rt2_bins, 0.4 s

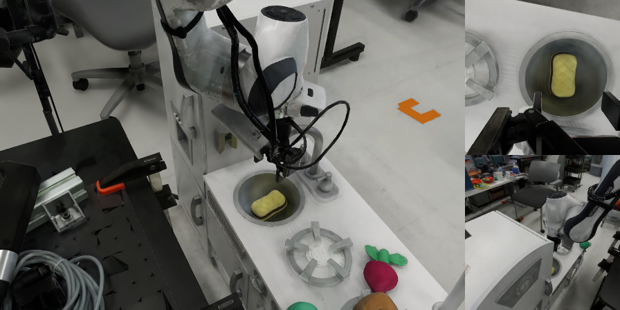R 585 199 117, -1 0 -100, -22 98 0, 66. Camera 268 -319 770, 29 64 -71, 91 -41 0

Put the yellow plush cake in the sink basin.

0 128 128 128 128 128 128 65
